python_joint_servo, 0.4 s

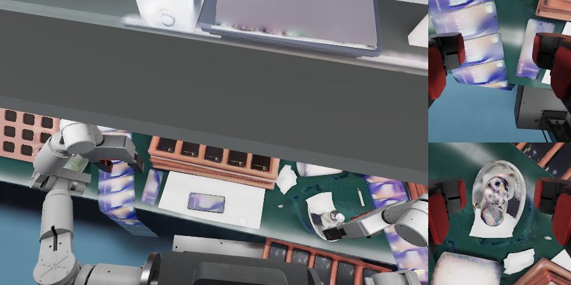R joints 73 63 -60 -123 -37 -60 19, 236 -446 121, 0 1 -100, -44 90 1, 106. L joints -149 -62 126 -112 -71 133 -66, 392 436 140, 2 1 -100, 2 -100 -1, 106. Camera 79 54 1171, 41 2 -91, 9 -100 2
right.servo_j([1.279, 1.094, -1.045, -2.151, -0.643, -1.056, 0.334])
right.gripper.move(0.106)
left.servo_j([-2.608, -1.077, 2.202, -1.946, -1.245, 2.321, -1.154])
left.gripper.move(0.106)

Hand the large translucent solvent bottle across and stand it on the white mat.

right.servo_j([1.225, 1.425, -1.266, -2.156, -0.352, -0.724, 0.046])
